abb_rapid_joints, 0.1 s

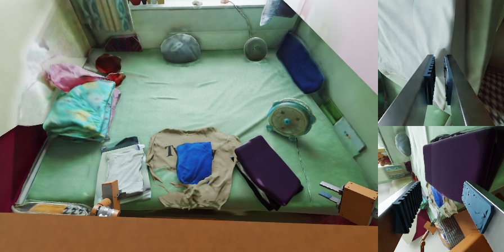R joints 113 -79 12 -60 16 112 -36, 340 -580 213, 66 57 -49, -45 -22 -87, 46. L joints -68 -100 94 -89 25 39 66, 341 381 53, 49 10 -87, -85 -17 -50, 9. Torso joints 139. Base. Camera 61 0 1015, 61 2 -79, 3 -100 -1
T_ROB_R: MoveAbsJ [113.4,-78.9,12.2,-60.4,16.1,111.9,-35.9], vmax, fine, tool0;
T_ROB_R: g_MoveTo 46.0;
T_ROB_L: MoveAbsJ [-67.7,-99.9,94.3,-88.9,24.8,39.3,65.8], vmax, fine, tool0;
T_ROB_L: g_MoveTo 9.3;
Set_torso [139.5];
Set_base [0.0,0.0,0.0];

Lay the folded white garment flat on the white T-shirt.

T_ROB_R: g_MoveTo 46.1;
T_ROB_L: MoveAbsJ [-67.7,-99.9,94.2,-88.9,25.0,39.4,65.3], vmax, fine, tool0;
T_ROB_L: g_MoveTo 22.3;
